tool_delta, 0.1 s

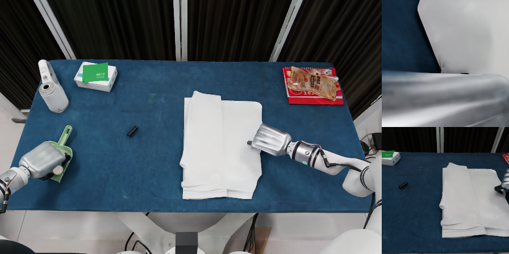R 249 831 378, -10 100 2, -92 -10 38, 9, tips -18 98 106, -37 112 135, -42 82 97, -58 80 90, -63 82 58. L -421 830 294, 0 100 -1, 63 0 77, 34, tips 8 91 122, 23 119 145, 29 82 92, 42 78 76, 60 72 74. Camera 842, 1 88 48, 100 -1 0

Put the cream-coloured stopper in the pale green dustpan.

R500500500500500500491t500500500i500500500 L497499480500500500507t500500499i500499500
